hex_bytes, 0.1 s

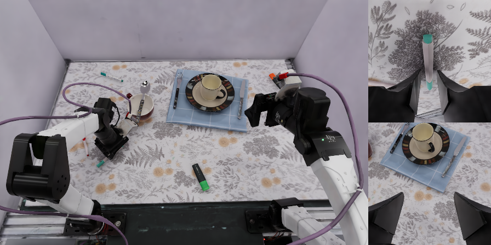R 245 584 405, -31 44 84, 95 9 30, 84. L -281 812 346, 5 100 5, 72 0 -69, 27. Camera 831, 1 86 52, 100 -1 0

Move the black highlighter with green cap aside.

78C78881480A7717E01EA80C8037A37FE8077F3B4E
